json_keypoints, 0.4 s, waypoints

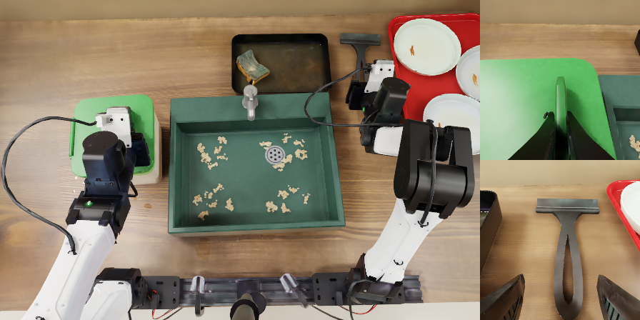R 519 -324 48, 88 -6 -47, -6 -100 0, 60. L 339 247 173, 85 6 -52, 6 -100 0, 9. Camera 30 4 900, 31 1 -95, -2 -100 -1
{"right": {"points": [412.8, -317.2, 104.1, 521.1, -283.9, 47.6, 516.1, -364.1, 48.0]}, "left": {"points": [236.6, 240.1, 234.6, 340.0, 232.3, 172.5, 338.2, 261.2, 172.6]}}

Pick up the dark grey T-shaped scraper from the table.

{"right": {"points": [421.3, -320.6, 106.1, 530.9, -289.7, 51.2, 525.3, -369.0, 52.9]}, "left": {"points": [227.0, 234.3, 231.8, 330.6, 228.2, 170.7, 329.9, 248.2, 170.7]}}
